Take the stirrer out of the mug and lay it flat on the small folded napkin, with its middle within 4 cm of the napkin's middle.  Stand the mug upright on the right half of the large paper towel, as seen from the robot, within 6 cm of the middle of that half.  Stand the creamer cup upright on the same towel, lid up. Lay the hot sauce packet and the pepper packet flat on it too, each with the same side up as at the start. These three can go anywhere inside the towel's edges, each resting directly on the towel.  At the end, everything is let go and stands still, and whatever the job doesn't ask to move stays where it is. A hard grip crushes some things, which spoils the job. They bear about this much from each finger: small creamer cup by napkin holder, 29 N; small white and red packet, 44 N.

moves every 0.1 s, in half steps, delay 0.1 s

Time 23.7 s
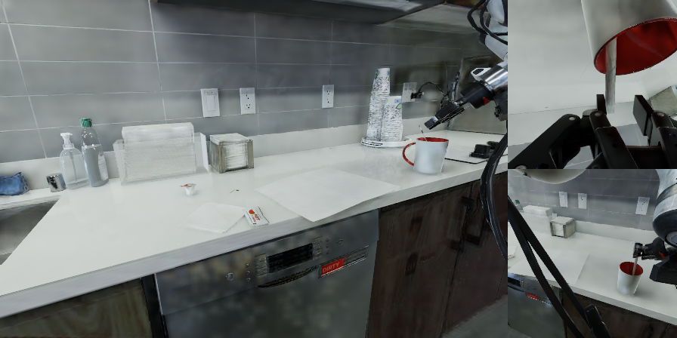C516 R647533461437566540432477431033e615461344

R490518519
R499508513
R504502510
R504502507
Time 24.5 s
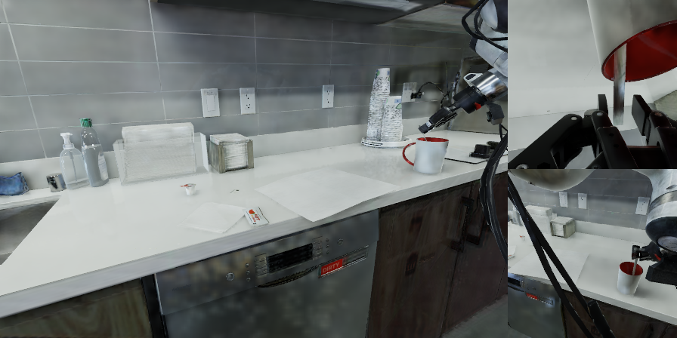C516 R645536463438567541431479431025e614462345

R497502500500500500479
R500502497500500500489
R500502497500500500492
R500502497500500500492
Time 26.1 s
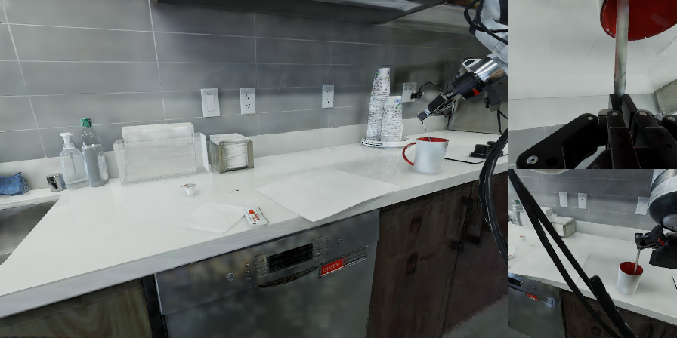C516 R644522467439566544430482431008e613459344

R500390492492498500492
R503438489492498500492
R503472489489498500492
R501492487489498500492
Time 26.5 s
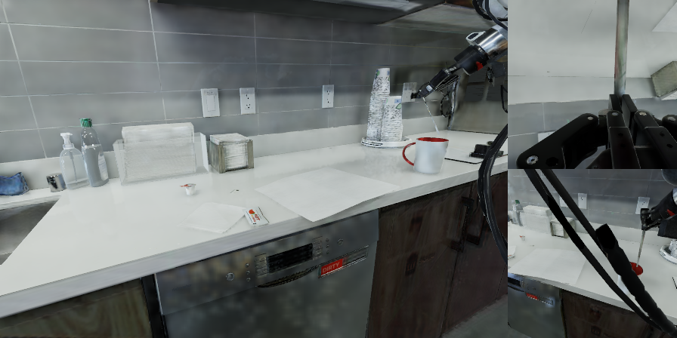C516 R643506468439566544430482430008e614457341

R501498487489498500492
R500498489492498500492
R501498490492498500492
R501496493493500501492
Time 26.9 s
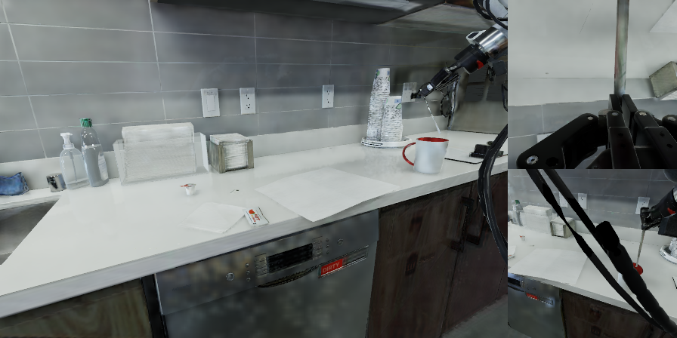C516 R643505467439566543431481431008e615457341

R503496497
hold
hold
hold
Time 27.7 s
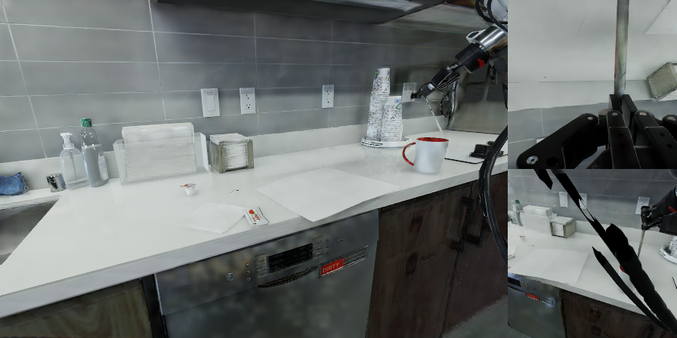C516 R644505466438567541431479431008e616457341

hold
R493482496499500499492
R486464495
R460472484494502494492
R435484472491504492492
R416498463491506492492
R405510457491508492492
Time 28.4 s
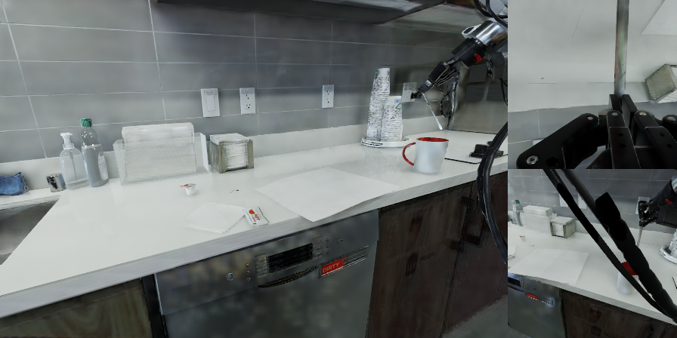C516 R639502466440570539430479432008e613455340

R405522449491508492492
R406528442489510492492
R430524446491510494492
R433524443491510494492
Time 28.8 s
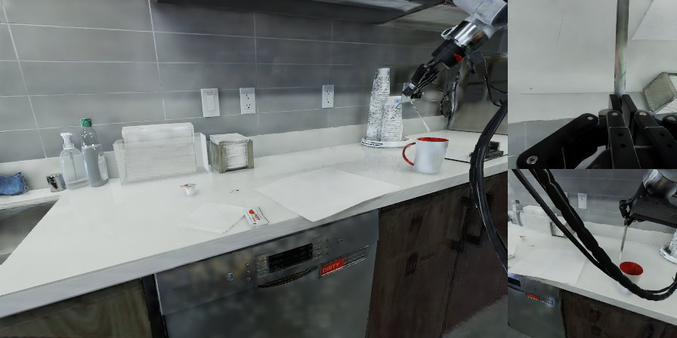C516 R626505463445576536428479434008e603447336

R431524441493510493492
R423528439493510493492
R434522444494508494492
R430522443494508494492
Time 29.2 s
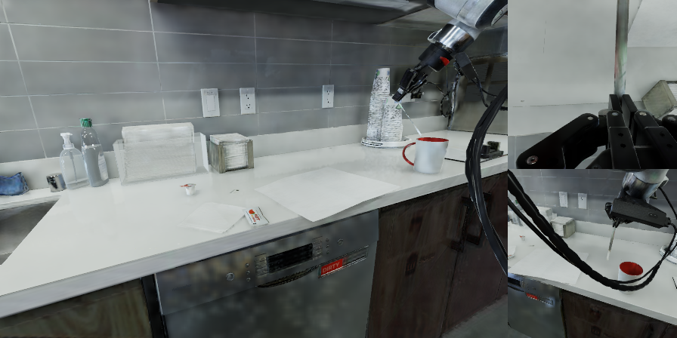C516 R615509459449579534425479437008e597441330

R430526440493508493492
R423530439491510492492
R436524446494508494492
R430524446494508494492
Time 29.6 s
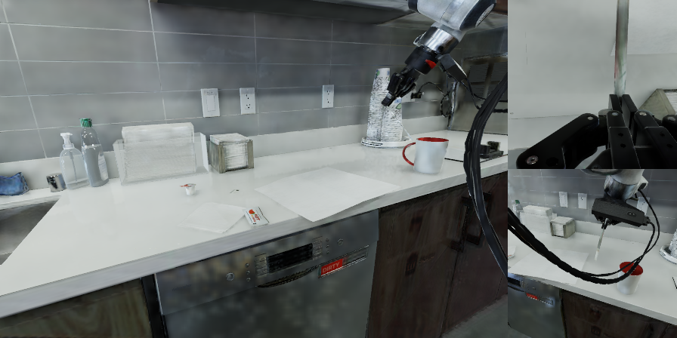C516 R605512454453583531423479440008e592436324

R430526443491508494492
R421530440490508493492
R436524448494506494492
R433524448494506494492
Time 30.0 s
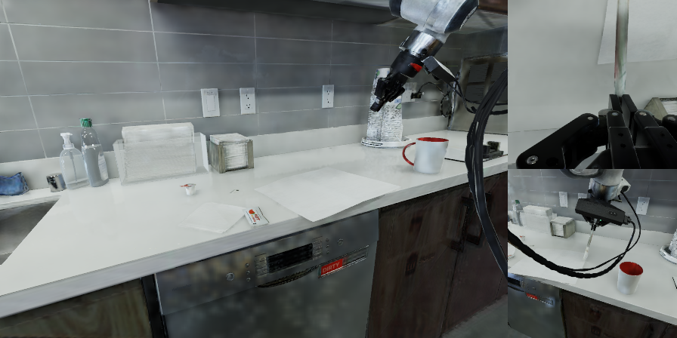C516 R594516450457586528421479443008e589433319

R430526446493508493492
R423530442491508492492
R436524448494506494492
R434524447494506494492
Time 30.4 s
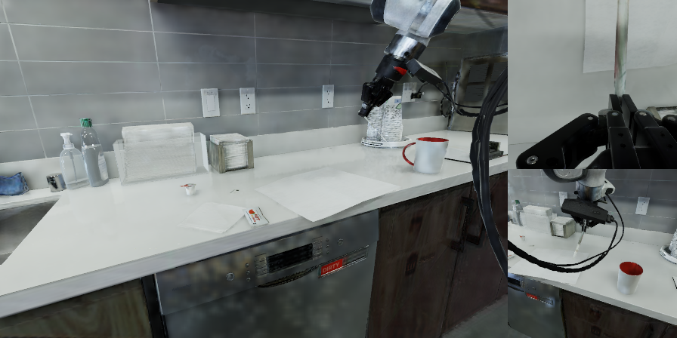C516 R583520446462589525418480446008e587431315

R434526447493508493492
R427530443491508492492
R440526450493506493492
R436526448493506493492
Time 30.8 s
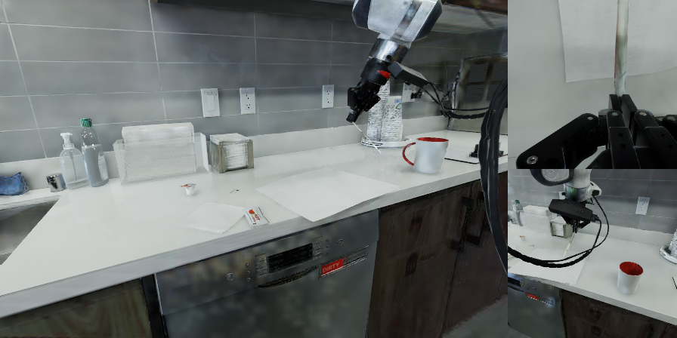C516 R573523442466592521416481449008e585430313

R436528448493508493492
R429530444491508492492
R441526451494506494492
R439526451494506494492
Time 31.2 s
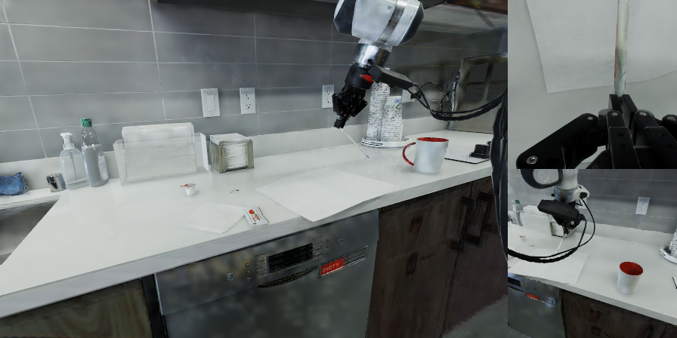C516 R562527437470594518414482452008e583430311

R437528450493506493492
R430530446491506492492
R443524453494506494492
R440526453496506493492
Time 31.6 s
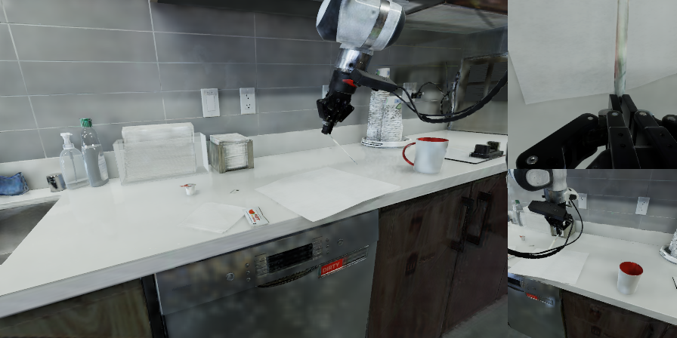C516 R551530433474596514413483454008e581430311

R440530453494506492492
R432534450491506492492
R444530457493506493492
R442534460493506493492
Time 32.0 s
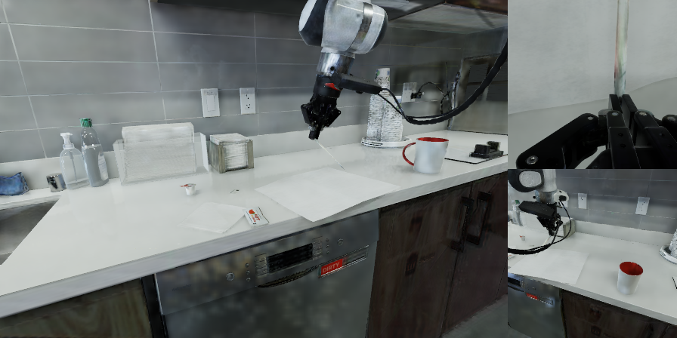C516 R540533428478597511411485457008e579430310

R440538461491506492492
R432542458490506490492
R444536465491506492492
R440534467490506490492
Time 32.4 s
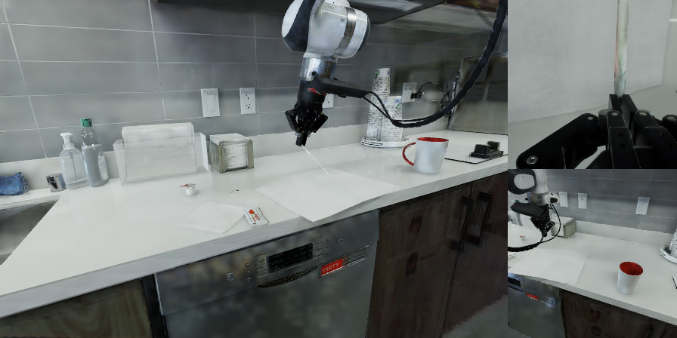C516 R530537423482598507409486460008e576431310

R437534467490506490492
R429536464489506489492
R443530470490504490492
R440532470490504490492
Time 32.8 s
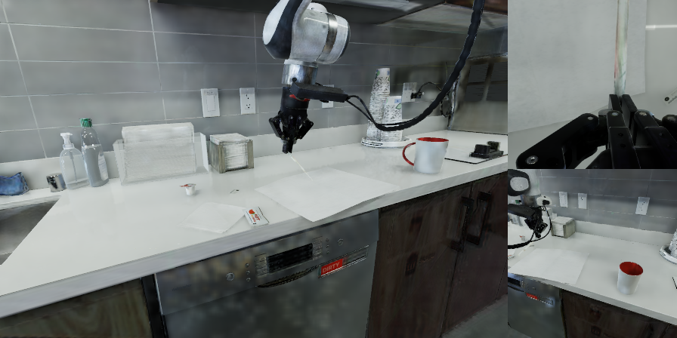C516 R520541418486599503408488463008e571432312

R437534470489504489492
R430536465487506487492
R443530472490504490492
R439532471490504490492
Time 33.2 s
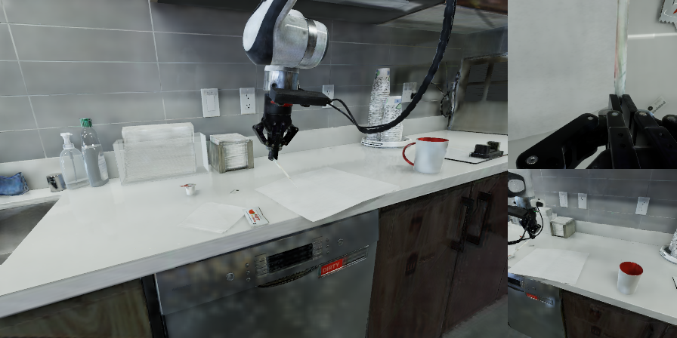C516 R509544414490599499407490465008e567435314

R437534470489504489492
R429536467487506487492
R442530474490504487492
R437532472490504487492
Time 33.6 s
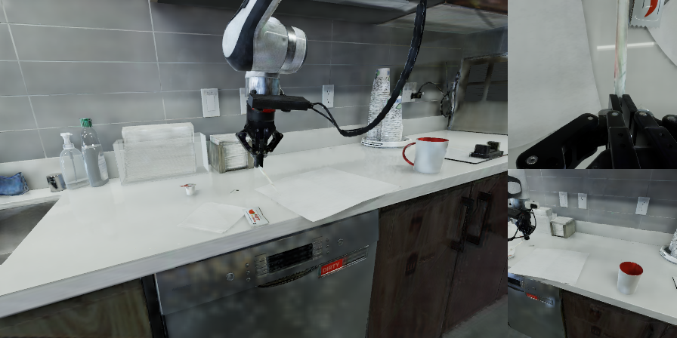C516 R499548409493600494406492468008e561439316

R435534472490504487492
R427536468489504489492
R442530474491504489492
R439532474491504489492
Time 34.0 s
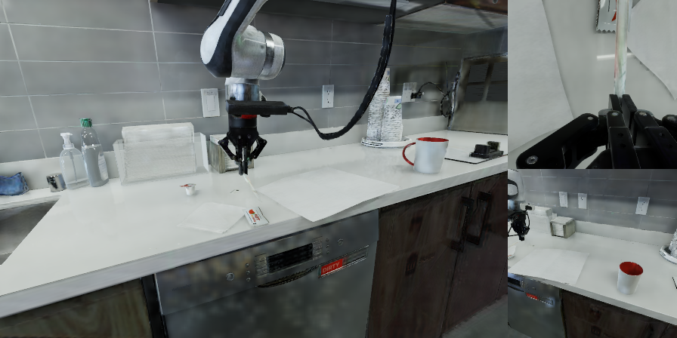C516 R489552405497599489405494470008e555443319

R435532472490504487492
R429534470490504487492
R440530475491504489492
R449536481493502490492
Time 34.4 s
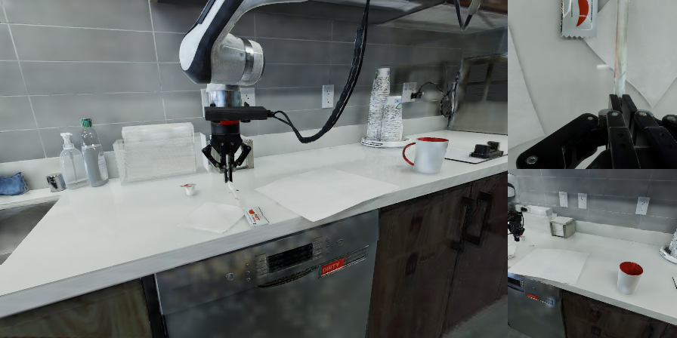C516 R479555401501599485404497473008e549449321

R459538485493502490492
R466536486494502492492
R470534485496502493492
R477526486497502494492
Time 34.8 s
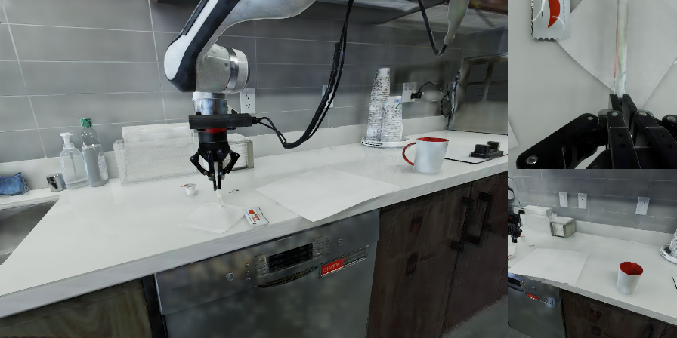C516 R472560399504598482403499474008e545455323

R484524487
R491522489
R497524489
R497524489
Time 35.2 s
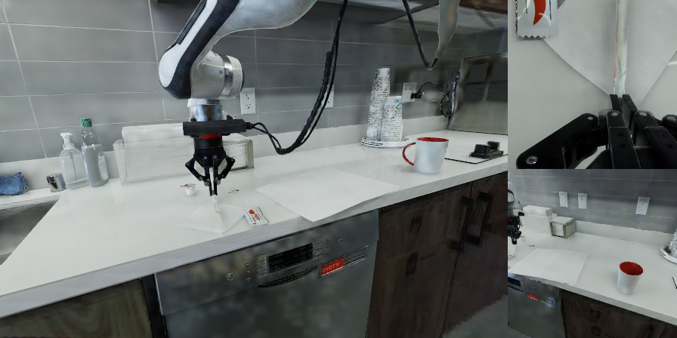C516 R470563399504598481403500475008e543458325

R497522489
R497522489
R496522490
R496518490
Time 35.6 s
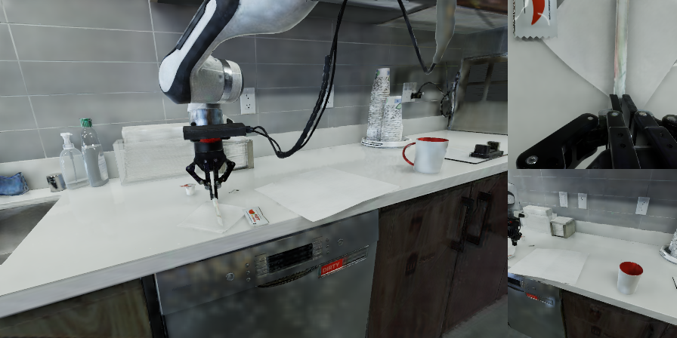C516 R470565399505598481403500475008e542459325

R496514493
R496510493
R494508494
R494508494
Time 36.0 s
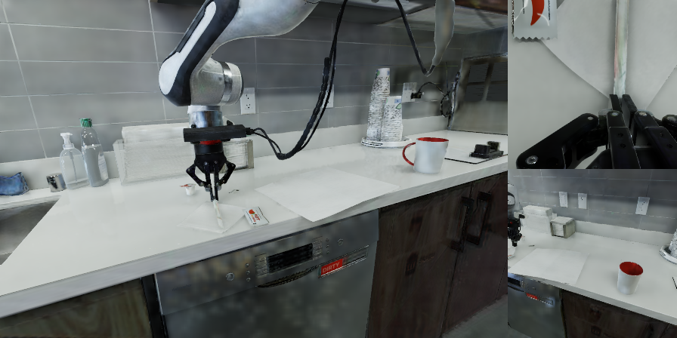C516 R470566398506598480403501475008e542460325

R496508493
R496508493500500500516
R496506493500500500516
R499504496500500500515
R500502497500500500507
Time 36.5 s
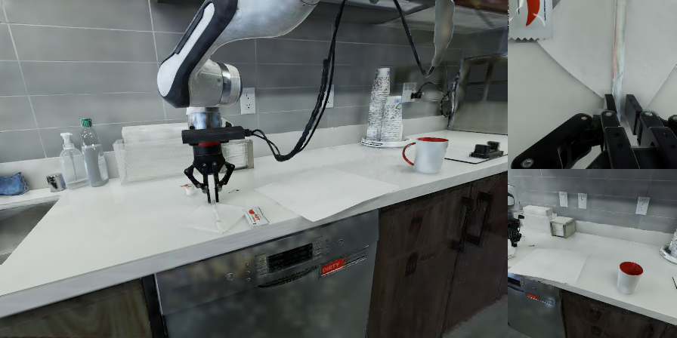C516 R470567398506598481403501475020e541460325

hold
R504498501
R504498501
hold
hold
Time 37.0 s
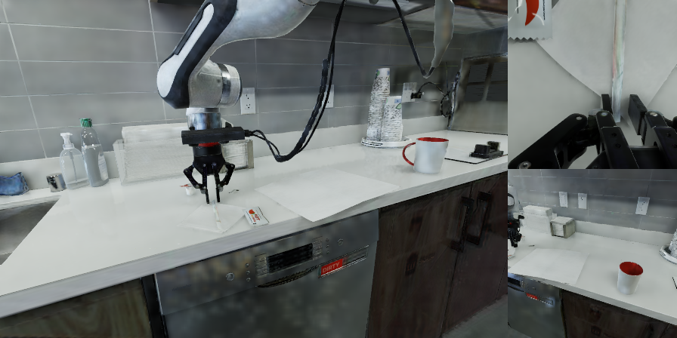C516 R470567398506598481403501475023e541460325

R501498496
R501500496
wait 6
R501482501
R500466503
R507448518503512500514
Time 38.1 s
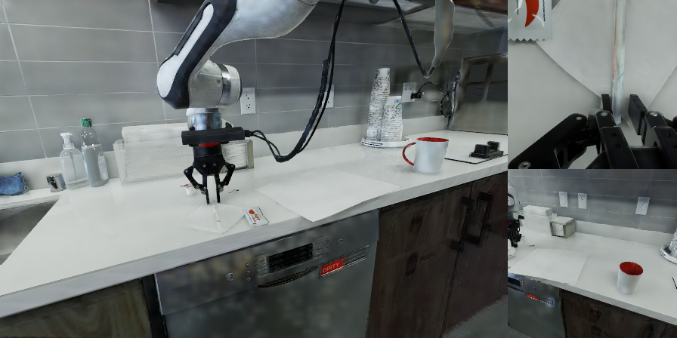C516 R470567398506598481403501475023e541460325

R515436531506522500514
R525444541508536497511
R530460543510542498500
R533476543511546497500
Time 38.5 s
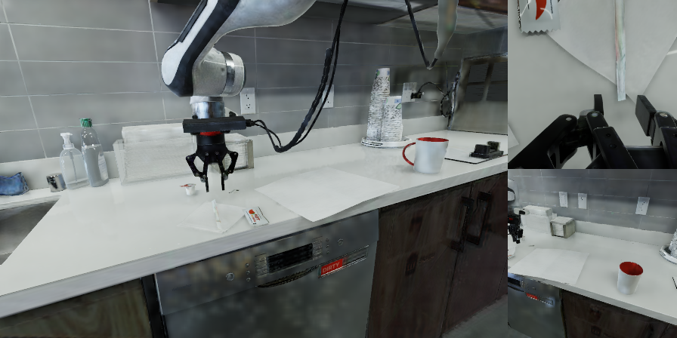C516 R472560403503599484401501485037e543457324

R533490543513548498500
R530494543513550498500
R529496539513548498500
R520494525510536498500
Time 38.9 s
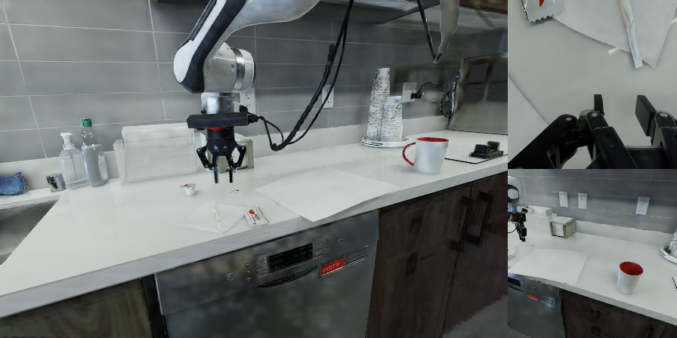C516 R476558410502599490400502505037e544456324

R516492521510532498500
R512492517508528500500
R512492517507526499500
R511494514506524500500
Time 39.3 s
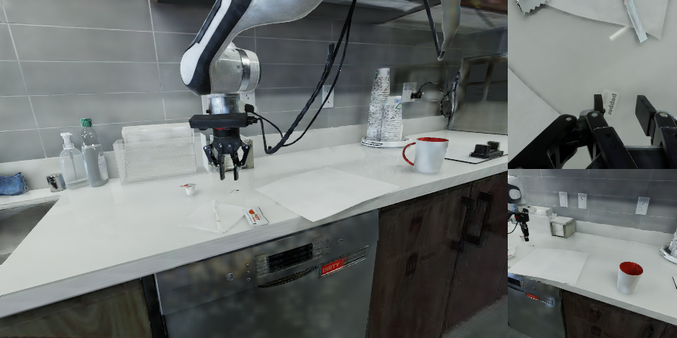C516 R480558416501600495403502524037e545455324

R510494510504518499500
R509496508504516499500
R507494507504516499500
R507494510506518500500
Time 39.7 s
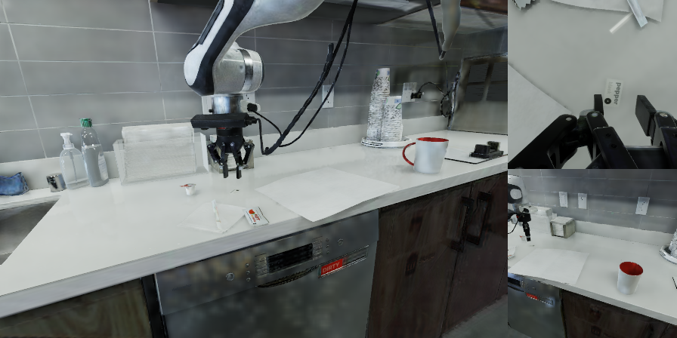C516 R482557419501600497405501532037e545455324

R507496510506516500500
R504496504503512500500
R501496499501508499500
R499496496
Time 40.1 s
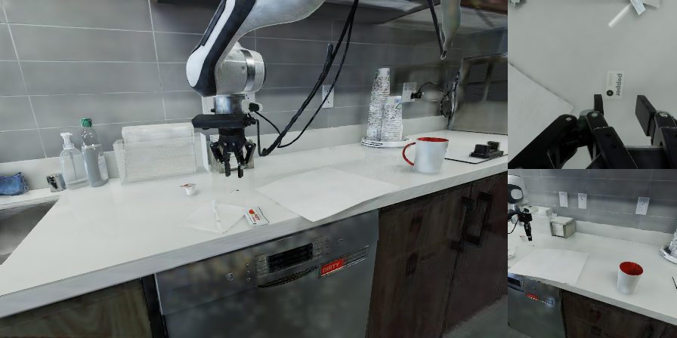C516 R483557421500600499407501538037e545455324

R497496494
R499496496
R499496496
R501496496
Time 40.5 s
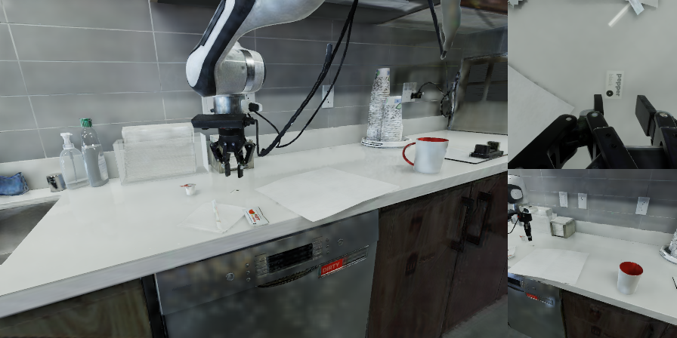C516 R483557421500600499408501539037e545454323

R501496496
R503498497
hold
hold
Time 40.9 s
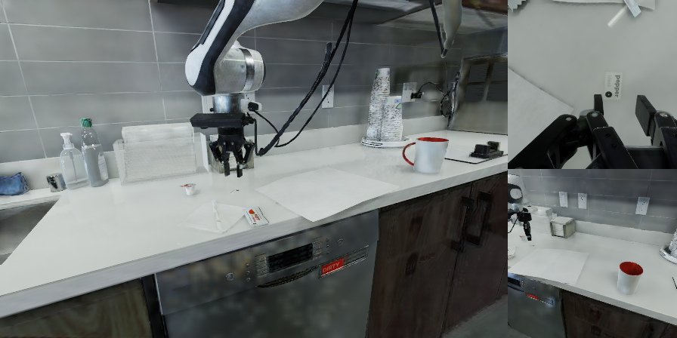C516 R482557420500600499408500540037e545454323

hold
hold
hold
hold
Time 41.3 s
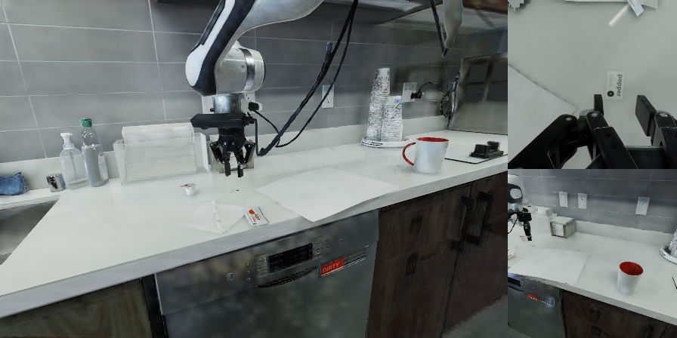C516 R483557420501600500408501540037e545454323

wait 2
R497514500
R494530500
R493544501
R492550506
R492552509
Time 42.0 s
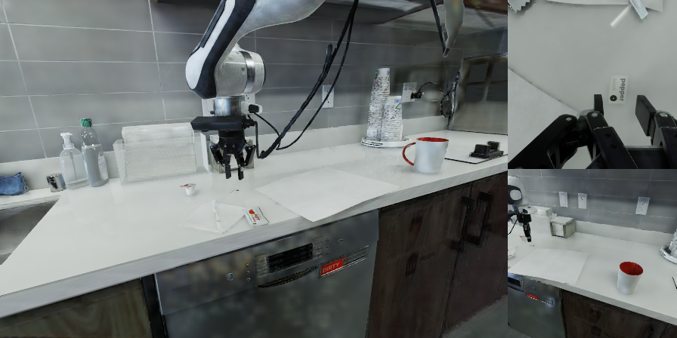C516 R483558419501600499408502539037e545454323

R492544511
R490538513
R490534513
R490532513
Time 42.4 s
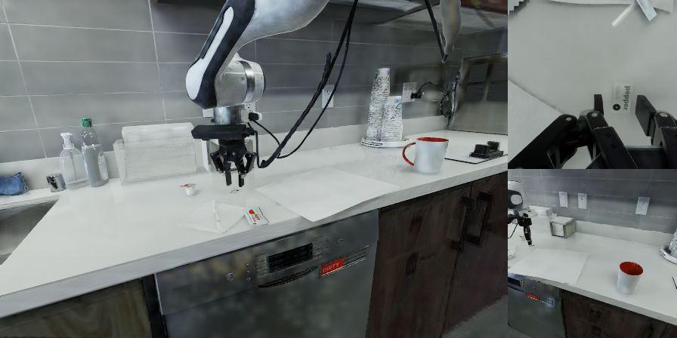C516 R483564419502600499408502539037e544456324

R490528513
R490524513
R490522513
R490522513
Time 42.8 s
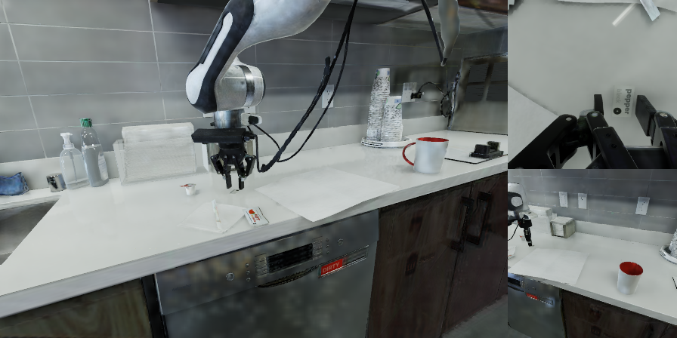C516 R483566419503600500408503539037e543457324

R490522513
R492524511
R492524511
R492522511
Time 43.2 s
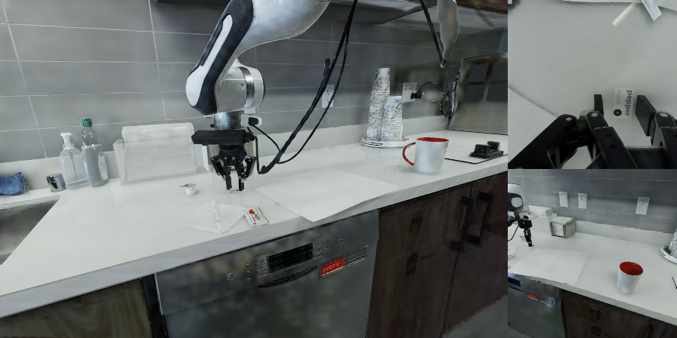C516 R483567419503600500408503539037e543457324

R490520513
R490516513
R490516513
R490514513
R490514513
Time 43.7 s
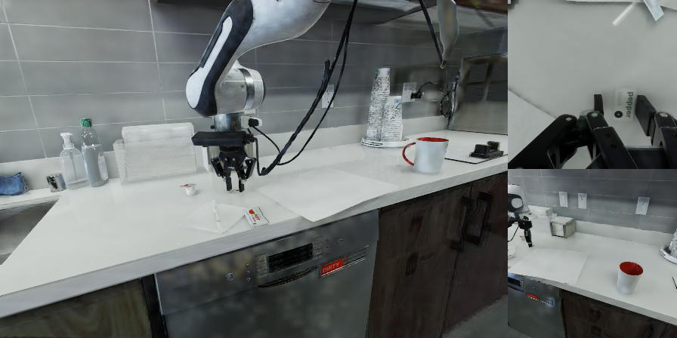C516 R483568419503600500408503539037e543457324

R492514511
R492510509
R492504509
R493504504
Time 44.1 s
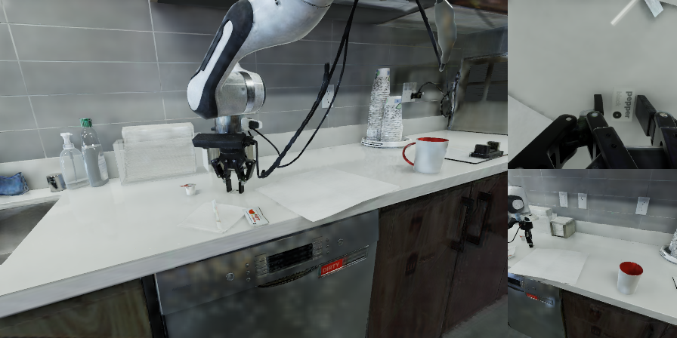C516 R483569420502600500408501540037e543458325

R494504503
hold
hold
R503502497
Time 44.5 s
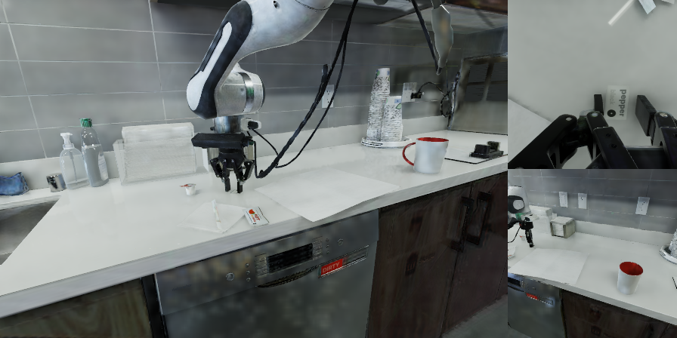C516 R482569421501600500408501540037e543459326

R503502497
R504502496
R504502496
R504502496
R504502496
R504502496
R504502496500500500472
R504502496500500500472
R504504496499500499475
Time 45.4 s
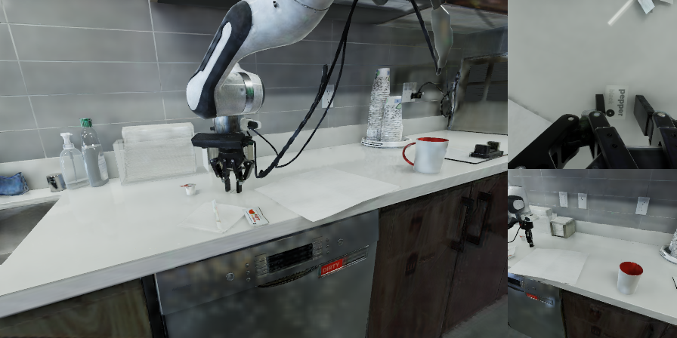C516 R482569421500600500408500540030e542459326

R504504496499500499485
R504504496499500499489
R504504496499500499489
R504504496499500499489
R504504496
R504504496
R504504496
R504504496
R504490496
R504474496
R504458496
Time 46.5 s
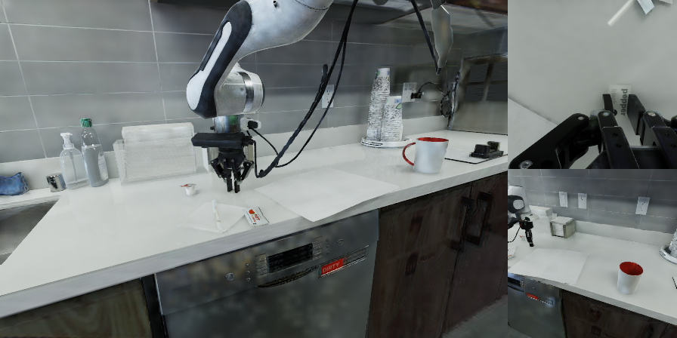C516 R482569421500600500408500540021e543459326

R503442497
R501444501
R501446504
R503454506
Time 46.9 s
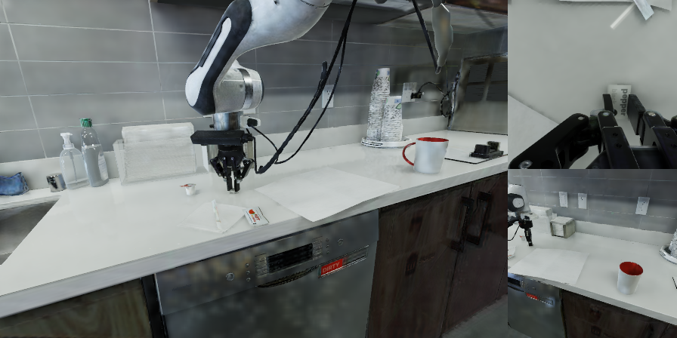C516 R482567419501600498408502539021e543459326

R504460507
R504464507
R504464507
R504468504
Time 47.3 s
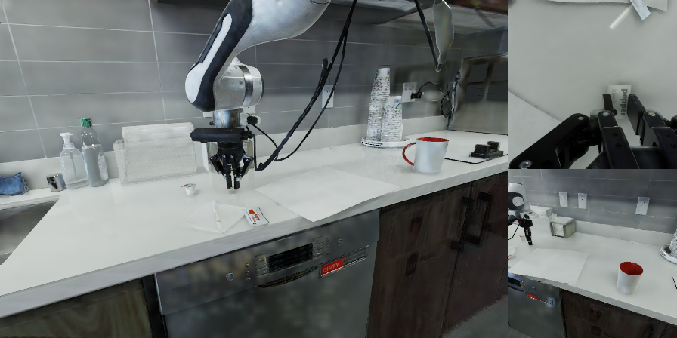C516 R482565420501600498408501540021e543458325

R506476503
R504488501
hold
R503506497
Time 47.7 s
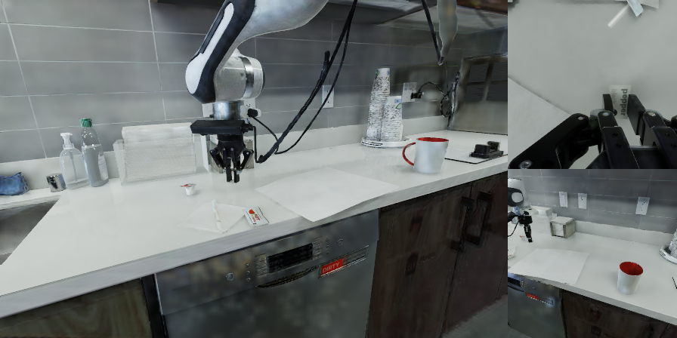C516 R482561420500600499408501539021e544456325

R501508499
R500508497
R499506499
R497504500
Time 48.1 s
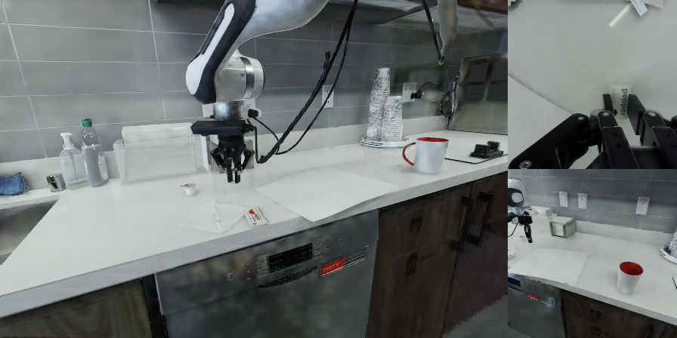C516 R482561420501600499408501539021e544456325

R496502501
R497502503
R497502503
R499502504
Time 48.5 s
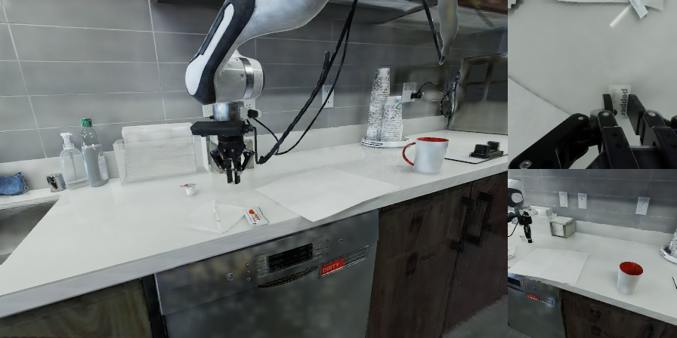C516 R482561420501600499408502539021e544456324

R499502504
R499502504
R518500504
R537500502
R565498499
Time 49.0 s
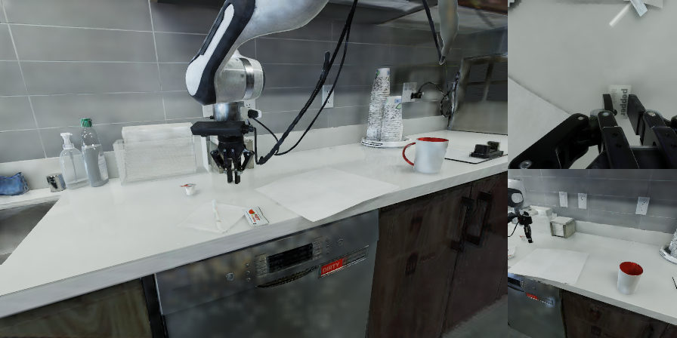C516 R483562420501600500408501540021e545456324

R586494492
R593486488
R599482482499496504490
R600480480497496506490
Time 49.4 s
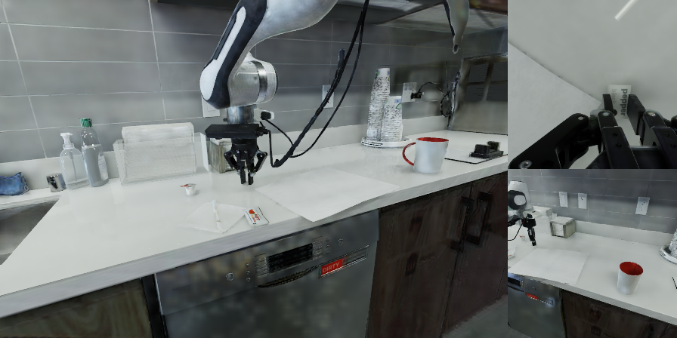C516 R494563422503600501409502542021e547453324

R597480478497494506490
R575482478499494504490
R562492479499494504490
R549502481499494504490
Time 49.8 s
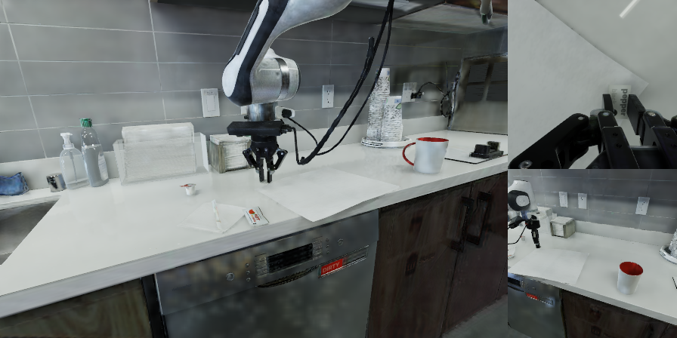C516 R507562421502600501409502542021e553447322

R542508483497494503490
R538508487497494503490
R528502491499494504490
R517502494499494504490
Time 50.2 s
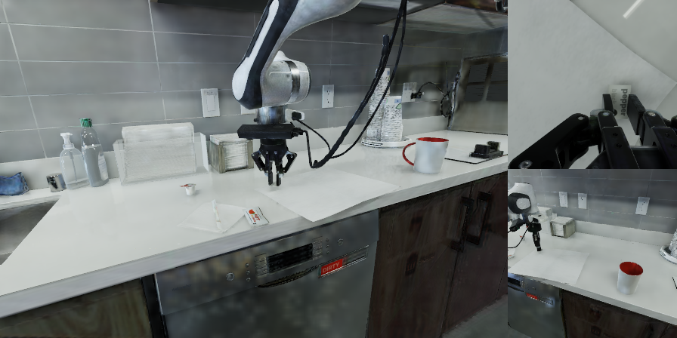C516 R513565420503600500409502542021e555445321

R508502494499494504490
R506504494499494504490
R501508496499496504490
R501506496499496504490
